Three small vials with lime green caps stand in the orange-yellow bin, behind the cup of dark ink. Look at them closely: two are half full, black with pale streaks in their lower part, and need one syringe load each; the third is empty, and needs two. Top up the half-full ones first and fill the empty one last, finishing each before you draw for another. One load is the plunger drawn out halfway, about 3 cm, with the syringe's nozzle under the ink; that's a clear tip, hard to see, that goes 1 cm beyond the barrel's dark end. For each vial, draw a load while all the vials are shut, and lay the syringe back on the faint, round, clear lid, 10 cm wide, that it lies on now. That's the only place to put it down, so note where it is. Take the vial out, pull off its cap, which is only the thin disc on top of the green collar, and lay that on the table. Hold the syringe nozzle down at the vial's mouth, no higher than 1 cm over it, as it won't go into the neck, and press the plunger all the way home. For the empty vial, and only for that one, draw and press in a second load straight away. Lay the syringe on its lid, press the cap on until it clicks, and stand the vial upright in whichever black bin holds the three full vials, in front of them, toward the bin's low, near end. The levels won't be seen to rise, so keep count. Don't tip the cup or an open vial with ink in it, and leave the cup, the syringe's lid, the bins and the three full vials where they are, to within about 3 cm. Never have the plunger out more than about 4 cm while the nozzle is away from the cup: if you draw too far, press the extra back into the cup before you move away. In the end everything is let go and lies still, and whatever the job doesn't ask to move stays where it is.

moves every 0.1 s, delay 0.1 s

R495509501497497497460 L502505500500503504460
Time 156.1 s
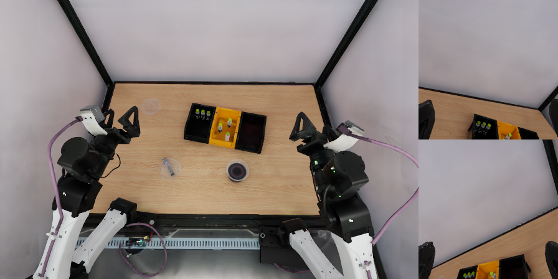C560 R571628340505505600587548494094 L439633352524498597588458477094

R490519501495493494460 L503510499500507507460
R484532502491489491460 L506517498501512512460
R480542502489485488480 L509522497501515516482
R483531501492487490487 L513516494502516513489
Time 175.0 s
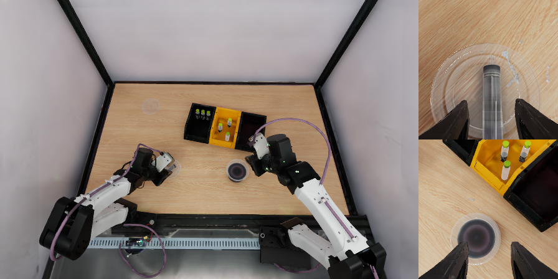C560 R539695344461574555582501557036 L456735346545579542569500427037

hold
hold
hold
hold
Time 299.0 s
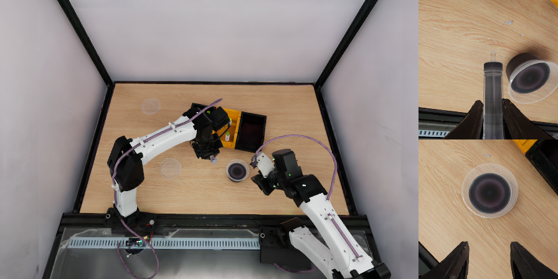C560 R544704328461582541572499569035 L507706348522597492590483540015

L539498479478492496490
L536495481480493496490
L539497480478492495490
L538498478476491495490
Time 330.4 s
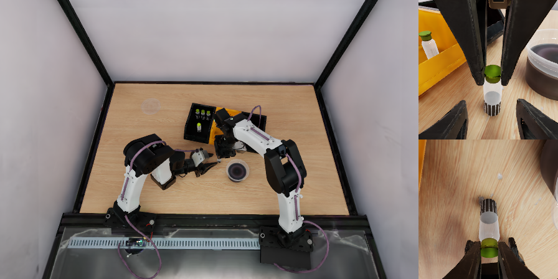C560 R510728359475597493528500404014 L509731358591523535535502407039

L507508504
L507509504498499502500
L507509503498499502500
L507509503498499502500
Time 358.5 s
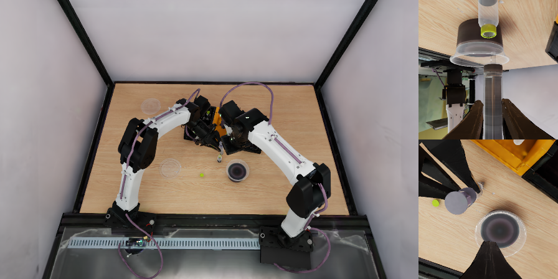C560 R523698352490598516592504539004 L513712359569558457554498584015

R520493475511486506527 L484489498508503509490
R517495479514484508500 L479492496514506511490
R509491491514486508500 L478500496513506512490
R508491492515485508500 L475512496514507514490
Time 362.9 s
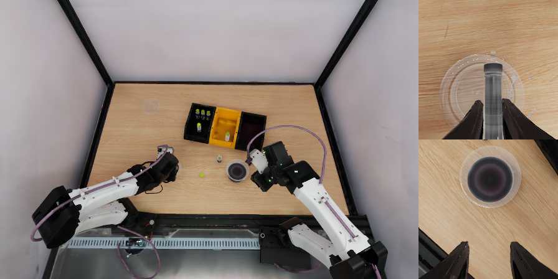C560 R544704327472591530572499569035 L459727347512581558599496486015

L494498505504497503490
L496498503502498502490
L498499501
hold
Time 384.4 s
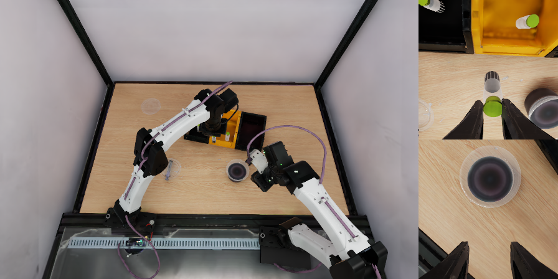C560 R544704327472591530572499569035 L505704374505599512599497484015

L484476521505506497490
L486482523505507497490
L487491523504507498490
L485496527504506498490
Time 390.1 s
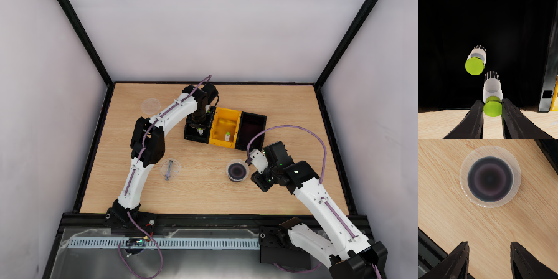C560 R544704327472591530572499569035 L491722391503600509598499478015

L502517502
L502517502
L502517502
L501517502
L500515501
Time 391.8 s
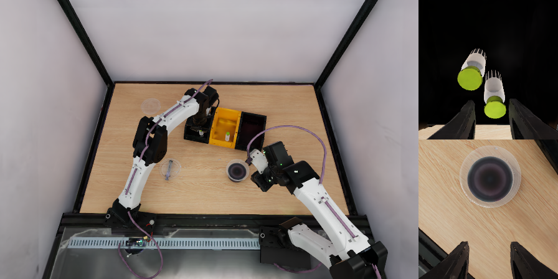C560 R544704327472591530572499569035 L491727392501600507598500478027

L501495502
L501489502503500499500
L502483502504500498500
L502475503505500497500
L503466504507500495500
L499460499510500494510
L494456493513499493511
L485465481514499494507
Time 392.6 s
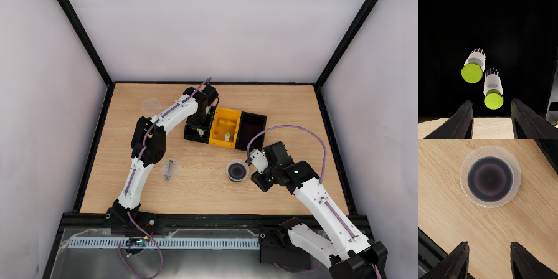C560 R544704327472591530572499569035 L491723391503599510598499478034

L482474475516498494500
L484484479516497496500
L485490481517497496500
L485493484518496496500
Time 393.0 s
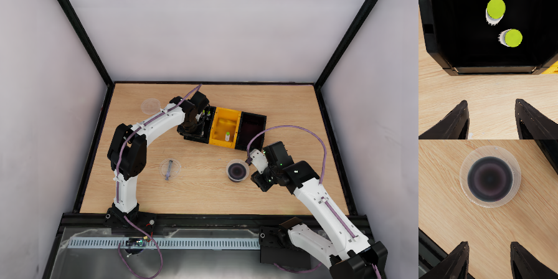C560 R544704327472591530572499569035 L483717379507598520598498478037

L481496481518496497500
L480493480519495497500
L482492481520495496500
L482493482519495496500
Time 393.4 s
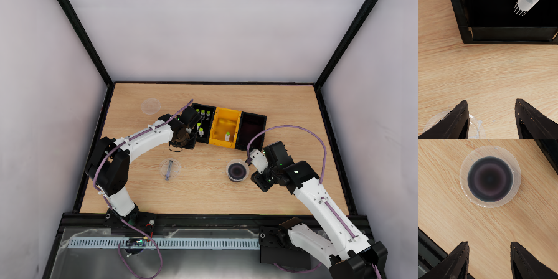C560 R544704327472591530572499569035 L475719367507595530598499480037

L480494481518495497500
L479495481518494497500
L478496480517494497500
L478498479517494498500
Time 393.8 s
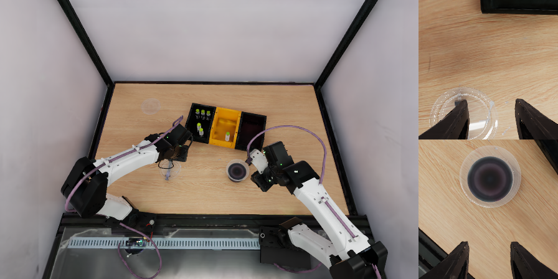C560 R544704327472591530572499569035 L468720358508591541598499481037

L479498482516494498500
L482499485515494498500
L484498490513494499500
L489497497511494499500
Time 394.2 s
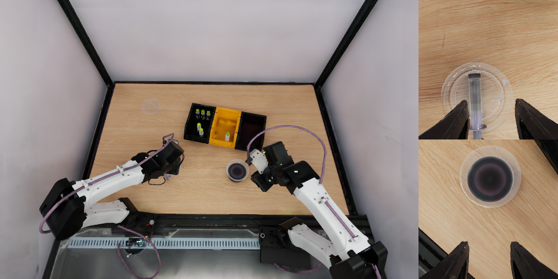C560 R544704327472591530572499569035 L461721348510585552599499483037

L491500499509495500500
L492502500507495500500
L492504499507496500500
L493503500506496500500
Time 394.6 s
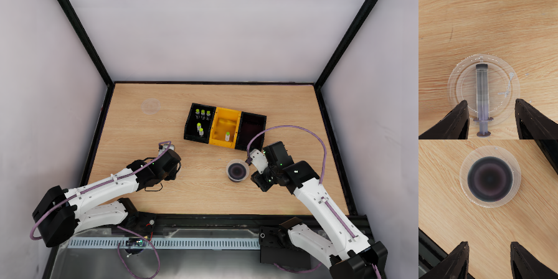C560 R544704327472591530572499569035 L459722345509583555599500485037

L494502501507496499500
L494501501506496500500
L495501500506497500500
L495500501506497500500
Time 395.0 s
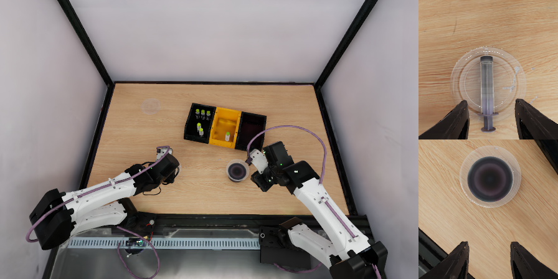C560 R544704327472591530572499569035 L457724343509582557599500486037

L496500503505497500500
L497499505505497500500
L498498506505497500500
L498497506505497500500
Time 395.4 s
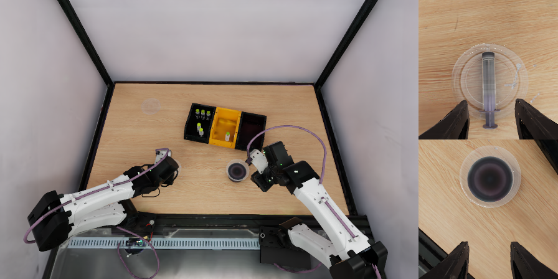C560 R544704327472591530572499569035 L457724342509581558599499486037

L498498506504497500500
L499497506504497500500
L499498505503498500500
L499499503
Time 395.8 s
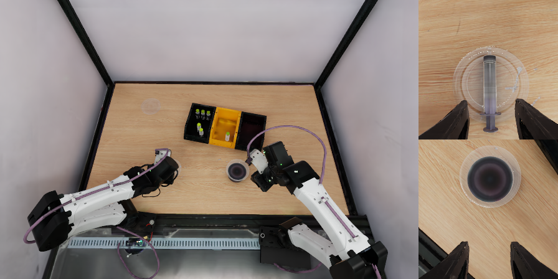C560 R544704327472591530572499569035 L456724343508580560599499488037

hold
hold
hold
hold
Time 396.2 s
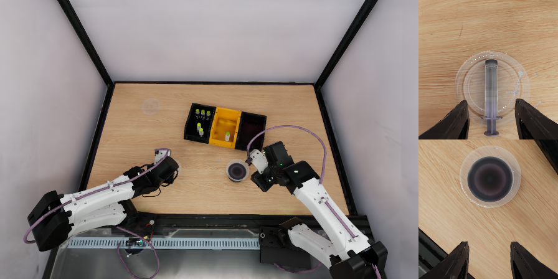C560 R544704327472591530572499569035 L456724344507579561599500488037

hold
L500507504
L501513509
L501519511
L502519513
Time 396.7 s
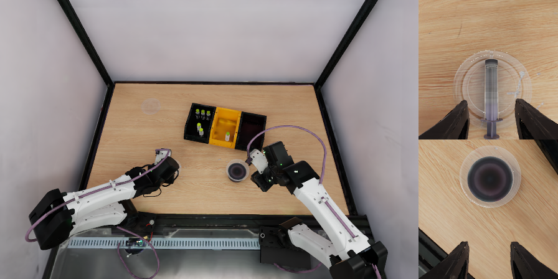C560 R544704327472591530572499569035 L456726345506579561599501489037

L504511510
L507509509501502497500
L507508507501502497500
L505510506
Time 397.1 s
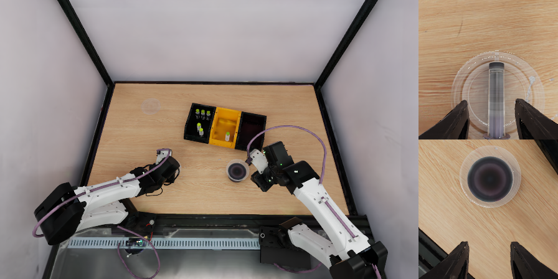C560 R544704327472591530572499569035 L456731347505579561599502490037

L503507504
L503505504
L504506503
L503509502
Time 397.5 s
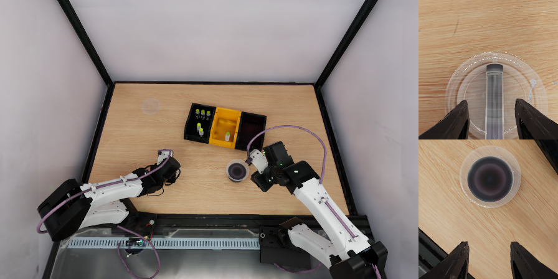C560 R544704327472591530572499569035 L456733348506578562599501490037

L502511501
L502507501
L502504502
L503501502
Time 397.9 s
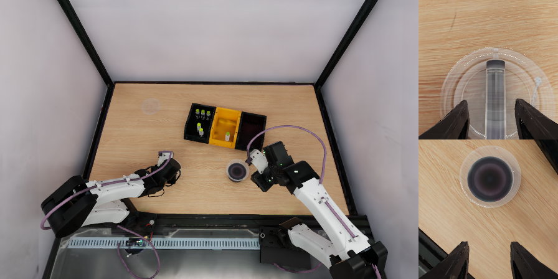C560 R544704327472591530572499569035 L456736348505579562599501490037

L502500502
L501501500
hold
hold
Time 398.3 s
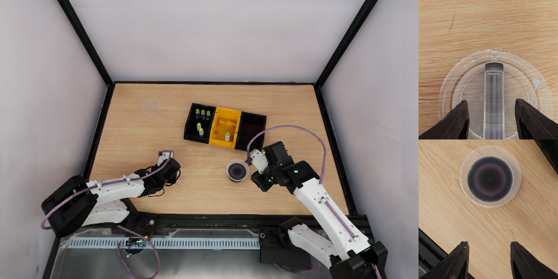C560 R544704327472591530572499569035 L457736348506578562599501489037

hold
hold
hold
hold
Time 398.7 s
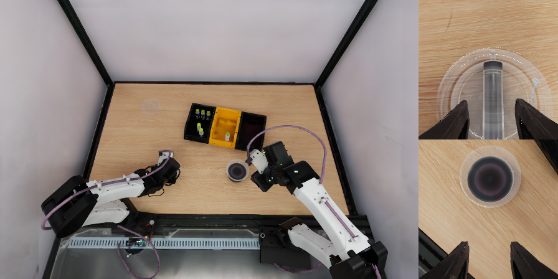C560 R544704327472591530572499569035 L457736348507579561599500488037

hold
hold
L500499501500500500462
L500499501500500500462
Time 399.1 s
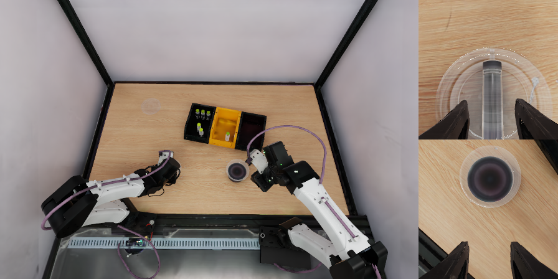C560 R544704327472591530572499569035 L457736348507579561599500488029

L500499501500500500480
L501499501501500500486
L501499500501500500486
L501499500500500500486
L500493501
L500486500
L499473500
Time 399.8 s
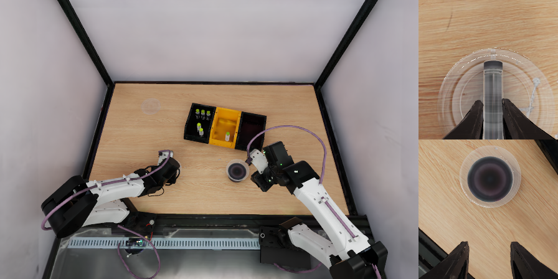C560 R544704327472591530572499569035 L456736348507579560599500488015

L500462501
L500454501497498499490
L497455498492496500490
L494461494488496501490
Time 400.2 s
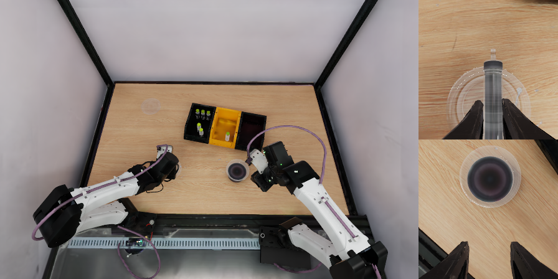C560 R544704327472591530572499569035 L458724350510578562599497489015

L494464490482494499490
L496465487478491498490
L497475487480492498490
L508484485478491498490
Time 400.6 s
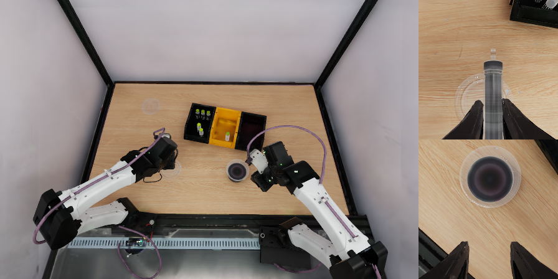C560 R544704327472591530572499569035 L460707352510584554600491496015

L516493482475490497490
L529496483473489496490
L539497484475489494490
L534502482479490495490
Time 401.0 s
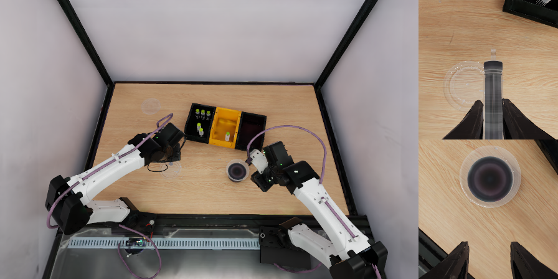C560 R544704327472591530572499569035 L466705351508592538599489505015

L535503481479490495490
L537501482479489495490
L535499485481490496490
L538500484481490496490
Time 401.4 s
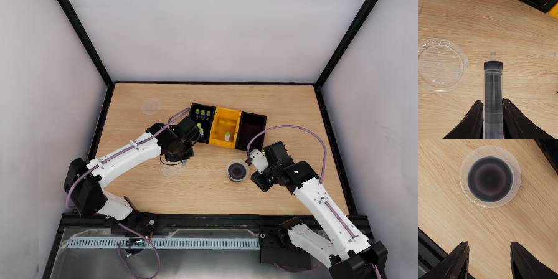C560 R544704327472591530572499569035 L478705350511597523598485515015

L538501482479490496490
L534500482481491496490
L537500482480490496490
L538500481479490496490
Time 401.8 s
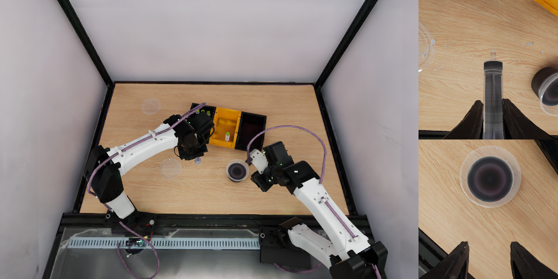C560 R544704327472591530572499569035 L490706349515598510595483526015

L536498482480491497490
L538500482479491497490
L538500480478490497490
L534499480479491497490
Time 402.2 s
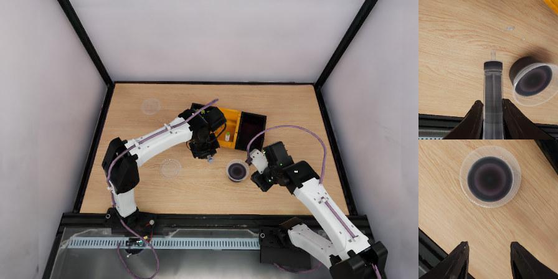C560 R544704327472591530572499569035 L502706349521598497592482536015

L536499478478491497490
L538498477477491497490
L535497479479492498490
L537499478477491498490
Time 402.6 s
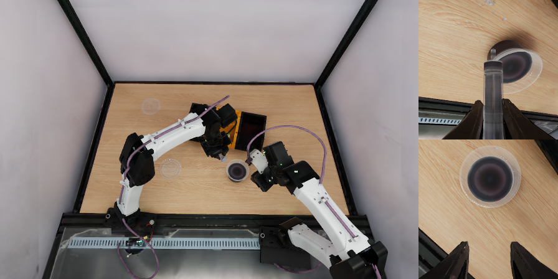C560 R544704327472591530572499569035 L515706348527595484587482546015

L537500476475491498490
L532499477478492498490
L529508477476491498490
L525515476473490498490
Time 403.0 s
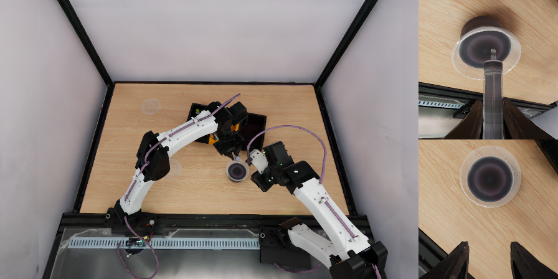C560 R544704327472591530572499569035 L527707347534590473583485554015

L519523479474490497490
L515527483478492497490
L510526485482494496490
L507516488486495497490
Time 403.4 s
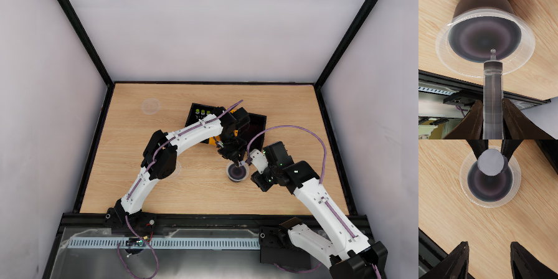C560 R544704327472591530572499569035 L531715343538583460578494562015

L504516491489497498490
L503514494492497499490
L501515494493498500490
L499516494493498501490
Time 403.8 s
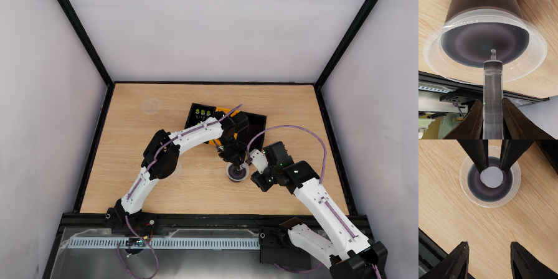C560 R544704327472591530572499569035 L533719342541580457577495564015

L499515494493498501490
L498514493493498501490
L498514493493498502490
L497514493493498502490
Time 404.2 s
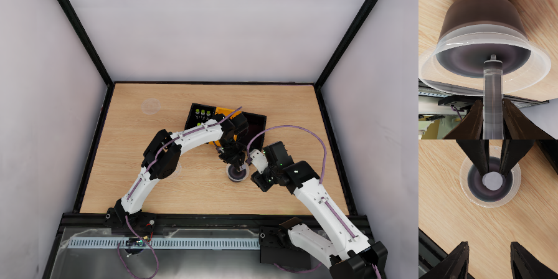C560 R544704327472591530572499569035 L533723342542580457576495564015

L498511493493499502490
L497509492492499502490
L497507492492499502490
L497504492493499502490
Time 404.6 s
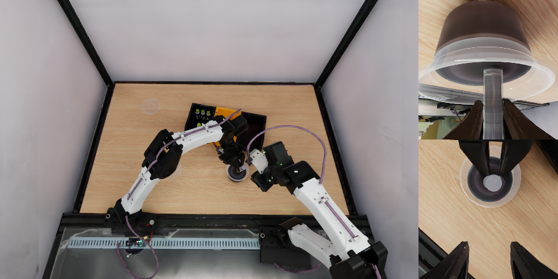C560 R544704327472591530572499569035 L533725342542580457576495564015

L497503492493499502490
L497503493493499502490
L497503493494499502490
L497502495495499501490
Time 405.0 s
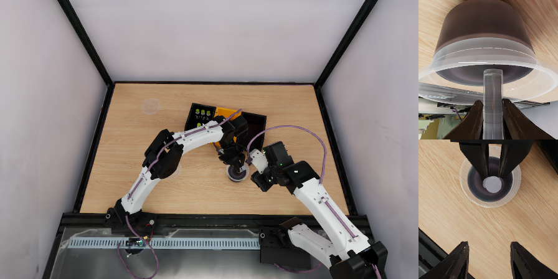C560 R544704327472591530572499569035 L534725341542579455576496565015

L497500497497499501490
L497500497
L497500498
L498500498
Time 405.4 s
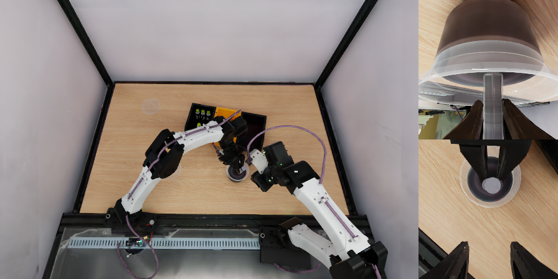C560 R544704327472591530572499569035 L533726341542578453576499565015

L499499499
hold
hold
hold
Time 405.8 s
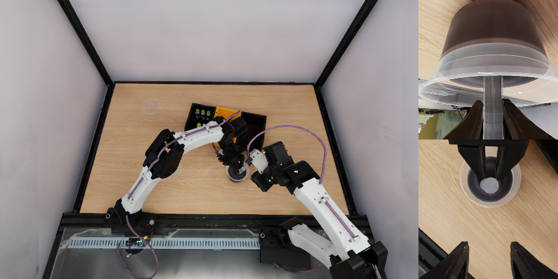C560 R544704327472591530572499569035 L533726341542578453576500566015

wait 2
R495502506
R490504512
R482507521
R478506527
R481501525503502502500
R484499525505502503500
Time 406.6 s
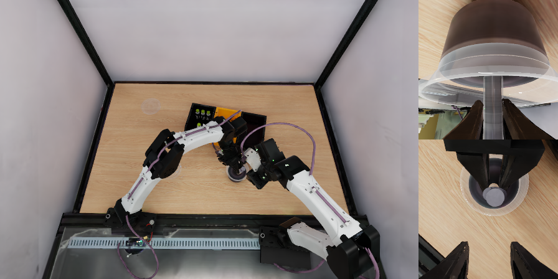C560 R540709330474593525571501570035 L533726341542578453576500566015

R486500522505503503500
R486503520504502502500
R488502516504502502500
R491502513504502502500
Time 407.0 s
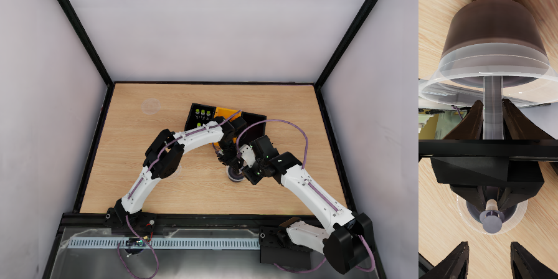C560 R537711335473592527571501570035 L533726341542578453576500566015

R494502511504502502500
R495506509
R496510506
R497513504
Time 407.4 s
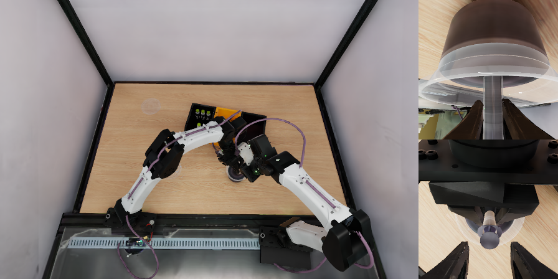C560 R535711338471591530572500570035 L533726341542578453576500566015

R498513503
R498510503
R499507502
R499505501
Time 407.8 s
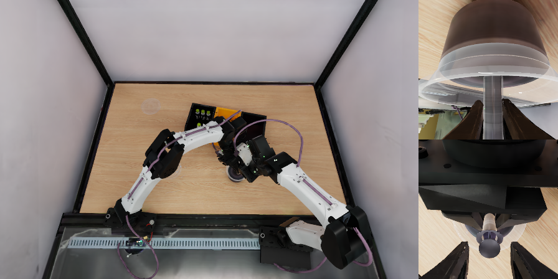C560 R534713338471591530572500570035 L533726341542578453576500566015

R500505501
R500505500
R500505500
R500504500
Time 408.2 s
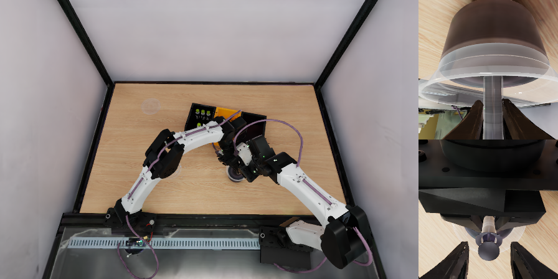C560 R534714339471591531572499569035 L533726341542578453576500566015

R500503500
hold
hold
hold
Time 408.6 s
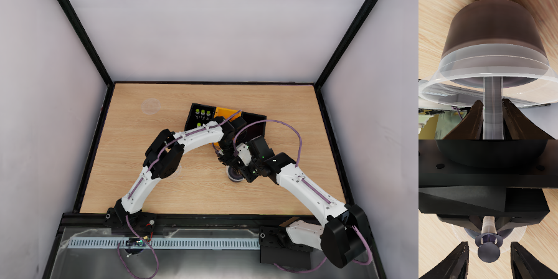C560 R534715339472591531573499569035 L533726341542578453576500566015

hold
R500500500500499500464
R500500500499500500464
R500500500500500500481
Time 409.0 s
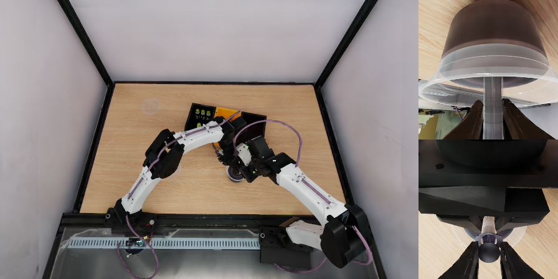C560 R534715339472591531573499569017 L533726341542578453575500566015

R500500500500500500484
R500500500500500500484
R500500500500500500484
R500497499
R501495499
R501493498
R502490498
R502486497
R503483497
R503480496
R503478496
